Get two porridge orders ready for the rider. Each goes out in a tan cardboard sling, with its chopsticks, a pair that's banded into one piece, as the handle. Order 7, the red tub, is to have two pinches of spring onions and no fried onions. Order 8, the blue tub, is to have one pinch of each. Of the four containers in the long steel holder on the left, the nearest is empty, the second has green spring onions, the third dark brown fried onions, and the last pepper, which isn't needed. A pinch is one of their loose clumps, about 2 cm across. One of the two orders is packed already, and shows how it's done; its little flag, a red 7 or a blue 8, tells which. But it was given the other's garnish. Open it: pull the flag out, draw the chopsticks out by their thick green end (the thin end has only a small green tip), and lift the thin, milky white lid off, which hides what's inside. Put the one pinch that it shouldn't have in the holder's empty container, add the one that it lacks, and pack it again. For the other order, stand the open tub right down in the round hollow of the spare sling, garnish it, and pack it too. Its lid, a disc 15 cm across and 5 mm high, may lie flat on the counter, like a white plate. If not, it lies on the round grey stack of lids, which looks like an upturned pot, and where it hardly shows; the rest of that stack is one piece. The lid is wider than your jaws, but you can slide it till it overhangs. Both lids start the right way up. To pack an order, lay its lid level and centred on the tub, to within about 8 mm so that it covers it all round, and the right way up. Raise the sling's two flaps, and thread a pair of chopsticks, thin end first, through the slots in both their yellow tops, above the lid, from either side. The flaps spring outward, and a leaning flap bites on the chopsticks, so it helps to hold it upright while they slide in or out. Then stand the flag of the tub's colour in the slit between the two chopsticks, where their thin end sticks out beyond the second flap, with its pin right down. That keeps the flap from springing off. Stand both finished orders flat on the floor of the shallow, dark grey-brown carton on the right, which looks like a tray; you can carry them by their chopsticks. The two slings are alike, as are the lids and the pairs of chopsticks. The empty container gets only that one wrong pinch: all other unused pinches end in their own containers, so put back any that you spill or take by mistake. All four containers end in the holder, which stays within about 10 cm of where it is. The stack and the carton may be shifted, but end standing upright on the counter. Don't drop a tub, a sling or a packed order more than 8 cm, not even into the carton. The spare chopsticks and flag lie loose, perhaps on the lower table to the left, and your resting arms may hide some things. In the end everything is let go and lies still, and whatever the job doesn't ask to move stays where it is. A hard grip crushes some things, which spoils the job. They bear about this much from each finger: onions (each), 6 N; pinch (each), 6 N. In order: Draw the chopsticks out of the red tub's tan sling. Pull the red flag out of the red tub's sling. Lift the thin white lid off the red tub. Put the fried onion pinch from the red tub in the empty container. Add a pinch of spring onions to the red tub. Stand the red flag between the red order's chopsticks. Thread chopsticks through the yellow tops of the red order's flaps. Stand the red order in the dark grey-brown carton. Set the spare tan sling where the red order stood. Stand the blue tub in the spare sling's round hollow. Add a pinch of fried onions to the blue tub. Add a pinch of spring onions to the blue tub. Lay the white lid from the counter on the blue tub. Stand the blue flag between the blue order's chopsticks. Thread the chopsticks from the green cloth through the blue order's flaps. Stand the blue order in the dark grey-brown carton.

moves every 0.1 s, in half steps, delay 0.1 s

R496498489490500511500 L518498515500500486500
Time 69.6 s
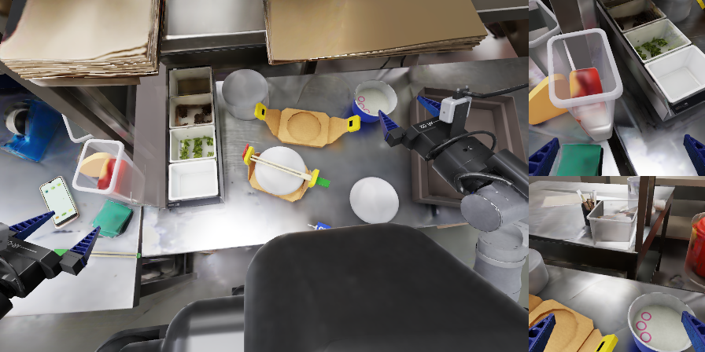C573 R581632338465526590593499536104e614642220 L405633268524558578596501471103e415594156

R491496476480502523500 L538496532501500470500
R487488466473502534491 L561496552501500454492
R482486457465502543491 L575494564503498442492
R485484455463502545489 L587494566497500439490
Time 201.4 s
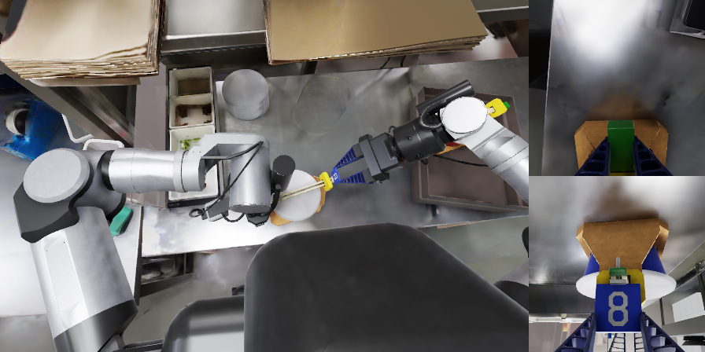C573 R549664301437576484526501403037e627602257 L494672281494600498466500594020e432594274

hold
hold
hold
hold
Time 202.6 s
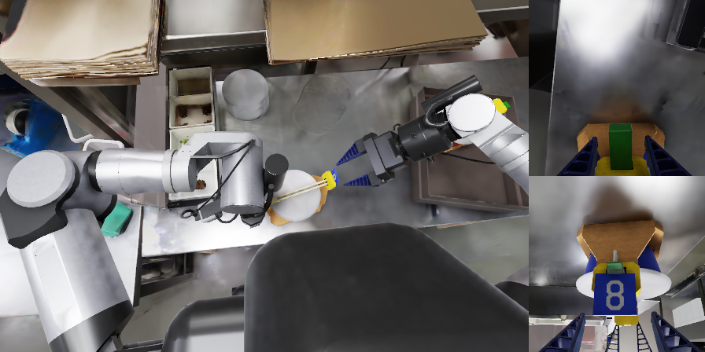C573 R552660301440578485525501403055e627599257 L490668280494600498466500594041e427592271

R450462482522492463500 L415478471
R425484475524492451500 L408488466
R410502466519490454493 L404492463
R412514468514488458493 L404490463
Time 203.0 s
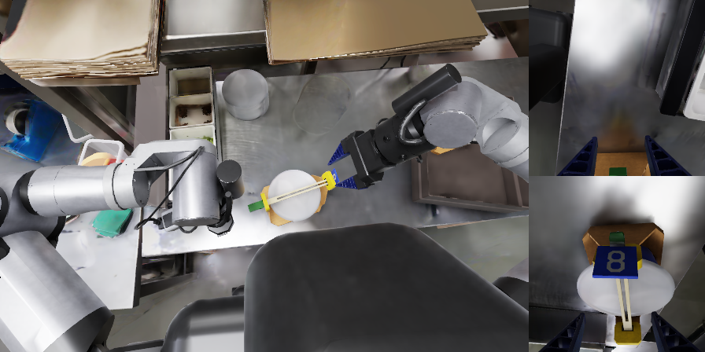C573 R542655298466594495527505404054e622593265 L472663274494600498466500594041e411586260

R422528470508490461491 L418490469
R425532475506492462495 L429492473
R446530482502494470495 L448496480e465490436
R459522488503494478500 L462498484e477496452
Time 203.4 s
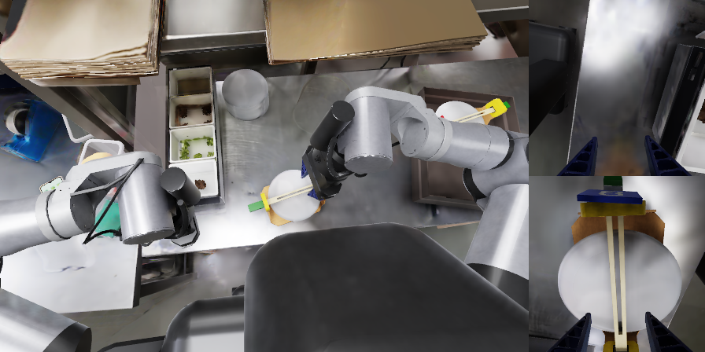C573 R526662292495600499533501406045e600596284 L455661268494600498466500594041e399581243

R482512495502498488500 L481500491
R492502499 L494500497
hold
hold
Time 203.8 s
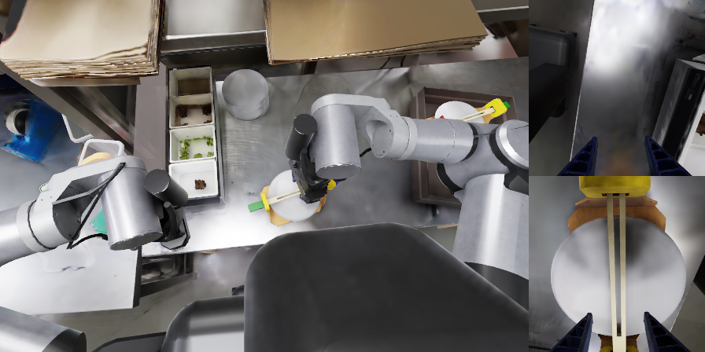C573 R524663292500600500534500406043e592597287 L452661267494600498466500594041e396581239

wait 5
R500520498
R500538498
R503544496498500500494
R502540498498500500494
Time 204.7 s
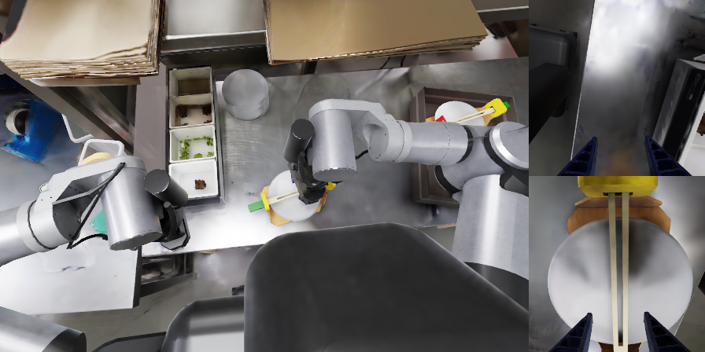C573 R524668292501600500534500406042e592599287 L452661267494600498466500594041e396581239

R500534498500502500489e500504498
R501528496500502500492e500500500
R502514500500500498465
R502504502500500500469
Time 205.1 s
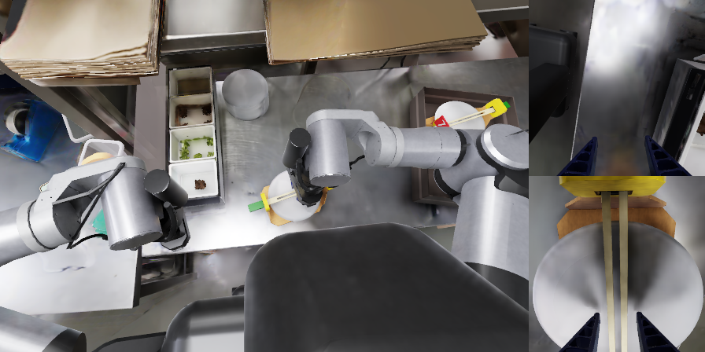C573 R524674292501600500534500406018e592600287 L452661267494600498466500594041e396581239

R500500502500500500482
R500498500500500500486
R500498500500500500486
R500498500500500500486
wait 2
R500482500
R500464500
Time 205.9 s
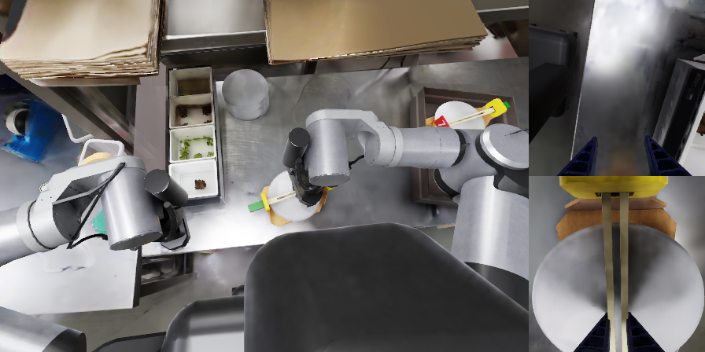C573 R524673291501600500534499406015e592600287 L452661267494600498466500594041e396581239

R525452506502502502490
R549448509502504502490
R581454510502508500490
R598462509500508500490
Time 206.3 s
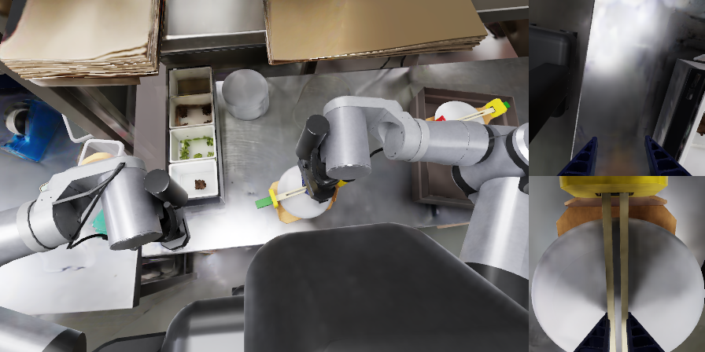C573 R533663293501600500531500405015e601593283 L452661267494600498466500594041e396581239

R608466510500508500490
R606466510500510500490
R606466510500510500490
R606466510500508500490
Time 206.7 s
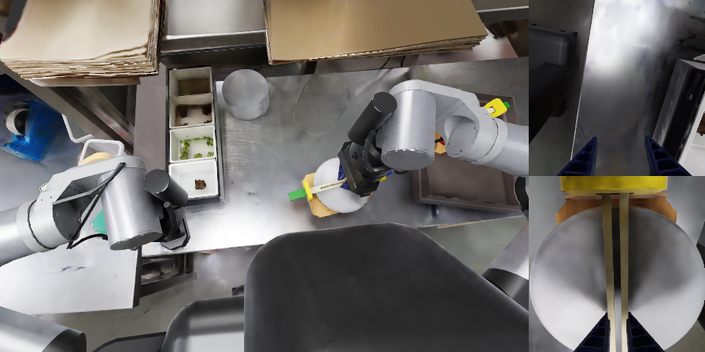C573 R553657294501600500527500404015e616586272 L452661267494600498466500594041e396581239

R605468512500510500490
R607468512500512500490
R609472512500512500490
R609476514500510500490
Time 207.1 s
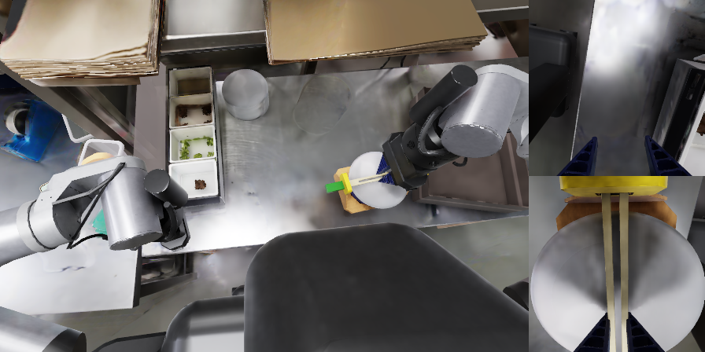C573 R578649297501600500521499402015e627576255 L452661267494600498466500594041e396581239

R611482515500510500490
R613484517500512500490
R615490515500512500490
R615496515500512500490
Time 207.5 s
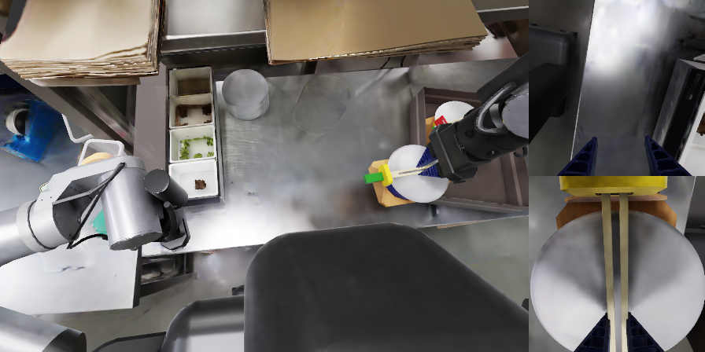C573 R597646299501600500517500401015e630569244 L452661267494600498466500594041e396581239

R617500516500512500490
R617502518500512500490
R617504518500514500490
R617506516500512500490
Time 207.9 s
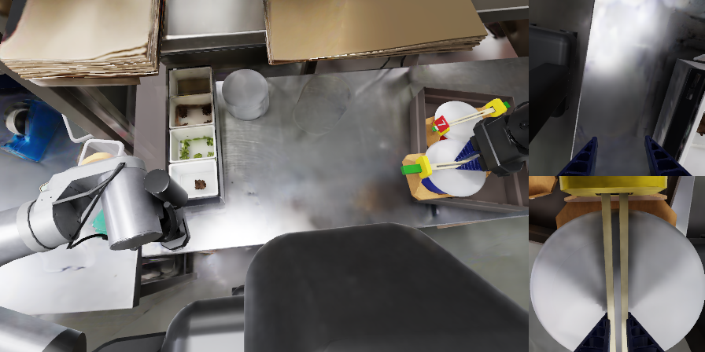C573 R620645303501600500511500401015e631568241 L452661267494600498466500594041e396581239

R615506515498512500490
R615504517498512498490
R605504518500512500490
R593502516502510500490
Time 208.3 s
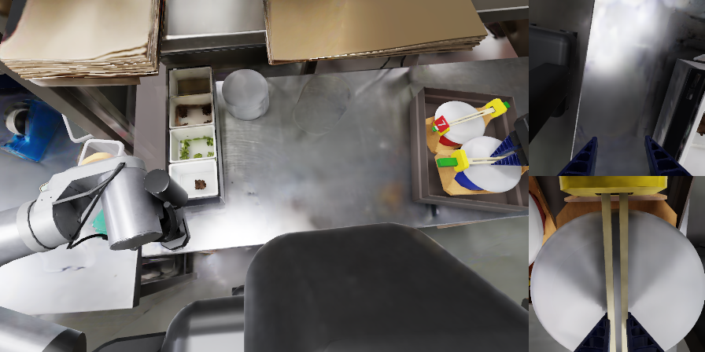C573 R643647306501600499505499400014e631573246 L452661267494600498466500594041e396581239

R569500512502508500490
R549498509502506500490e488532537
R523498508e495520521
R506500503
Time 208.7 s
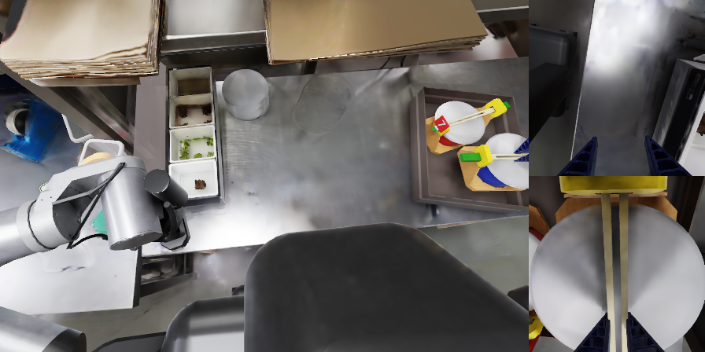C573 R656647308502600499501499400014e629579254 L452661267494600498466500594041e396581239

hold
hold
hold
hold
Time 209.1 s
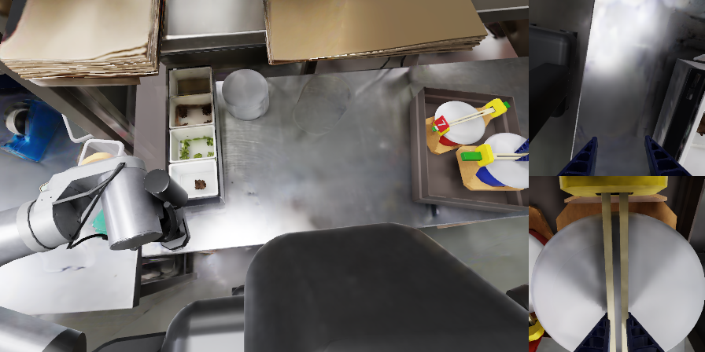C573 R657647308501600499500499400015e629580254 L452661267494600498466500594041e396581239

hold
hold
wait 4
R500522502500502500490
R500544502500504500490
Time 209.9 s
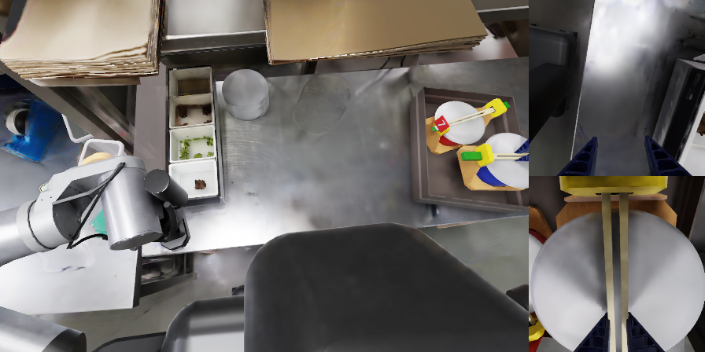C573 R657648309501600500500500400015e629580254 L452661267494600498466500594041e396581239

R498560498
R501560494
R501560496
R501558494
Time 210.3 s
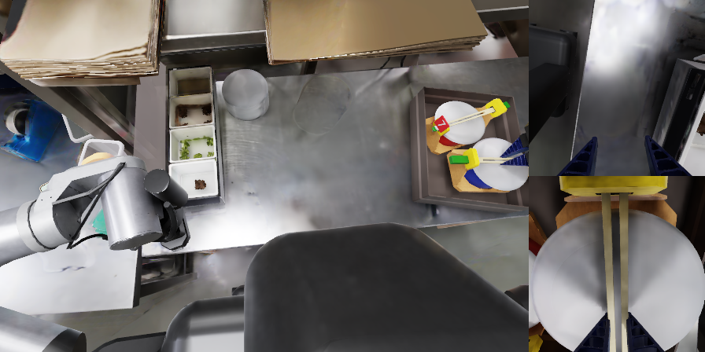C573 R657659309501600500499500400015e629584254 L452661267494600498466500594041e396581239

R501554496
R501550494
R501542496
R501534494
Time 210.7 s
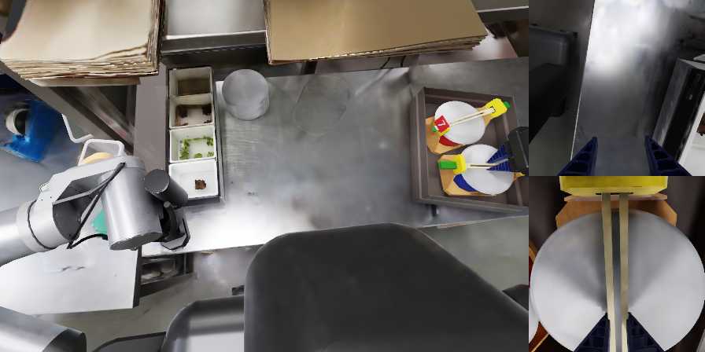C573 R656669309501600500499500400015e630588254 L452661267494600498466500594041e396581239

R501526496
R503524496
R503514496
R503506496
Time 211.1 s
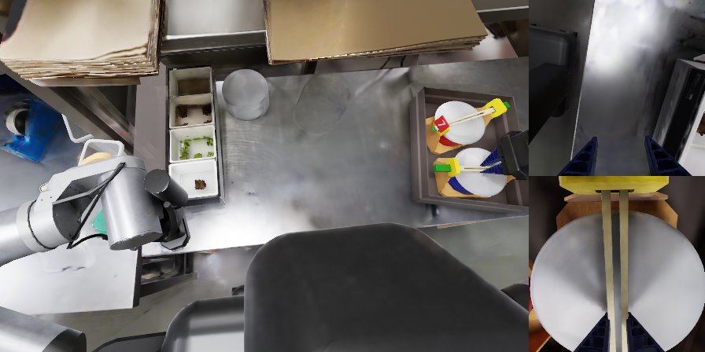C573 R656673309501600500499500400015e629589255 L452661267494600498466500594041e396581239

R501504496
R501504496
R501504496
R501504496
R501504496
R501504496
R501504496498502500522
R501502496498502500522
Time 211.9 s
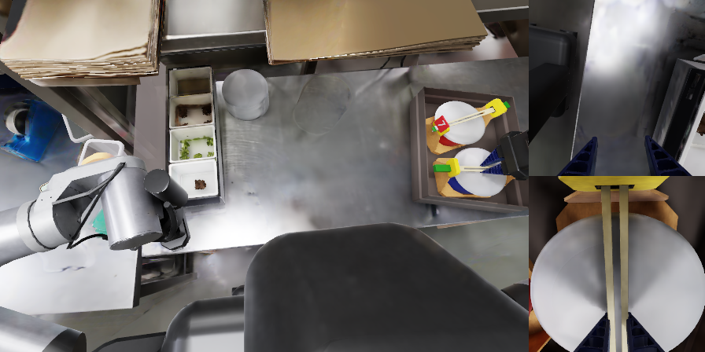C573 R657673309501600500498500400018e629590255 L452661267494600498466500594041e396581239

R498502498500500500518
hold
R502474502
R501450504500500498500
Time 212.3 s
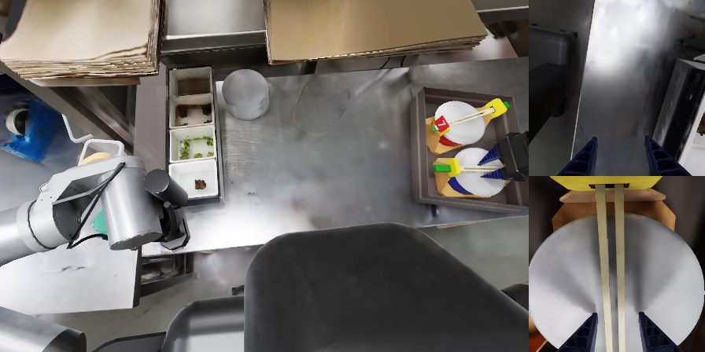C573 R656673308501600499498499400035e630589254 L452661267494600498466500594041e396581239

R505424523502500486507
R505414537502500476507
R501412547502498474510
R501416545502498474507
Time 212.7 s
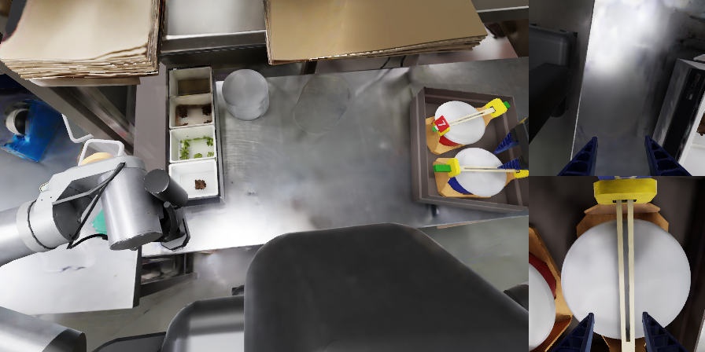C573 R658658313513599499497499400042e629583255 L452661267494600498466500594041e396581239

R499434536501498480506
R496452528502498486500
R498476514501498492500
R497492506
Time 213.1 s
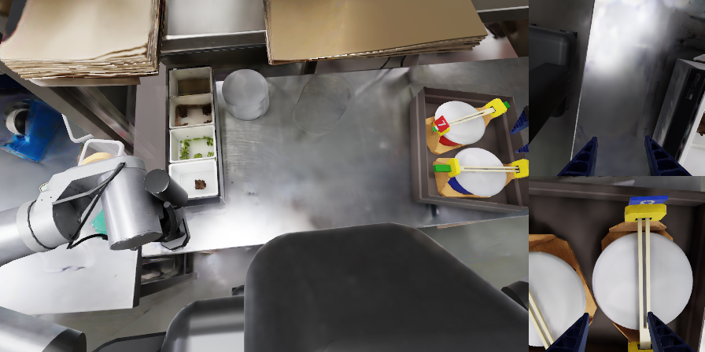C573 R659646319527596499498500400049e627580258 L452661267494600498466500594041e396581239

hold
hold
hold
hold
hold
